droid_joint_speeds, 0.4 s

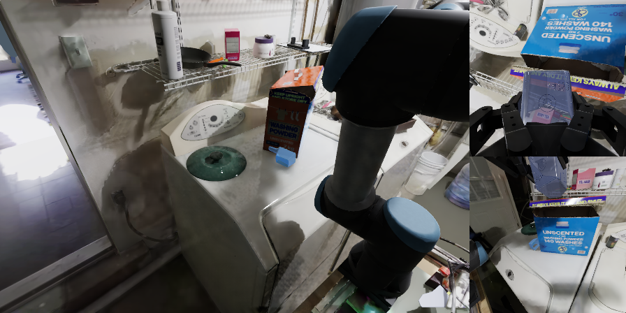R joints -262 -111 107 -97 -37 80, 379 -316 396, 80 0 -59, -24 91 -33, 57. Camera -19 537 558, 64 -51 -57, -61 -79 2

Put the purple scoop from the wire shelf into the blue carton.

[-0.15, -0.17, 0.21, 0.01, 0.08, 0.15, 0.80]
